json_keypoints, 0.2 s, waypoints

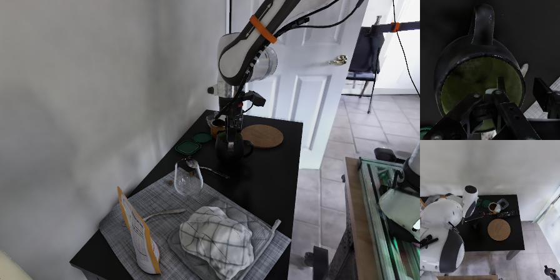R 512 -56 98, -8 20 -98, -36 91 22, 39. Camera 313 567 545, 34 -77 -54, -92 -38 -3
{"arm": {"points": [521.6, -80.5, 215.3, 523.2, -83.2, 91.7, 501.7, -29.2, 104.6]}}

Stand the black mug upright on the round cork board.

{"arm": {"points": [522.2, -80.5, 219.3, 516.0, -65.4, 100.0, 508.8, -47.0, 104.4]}}
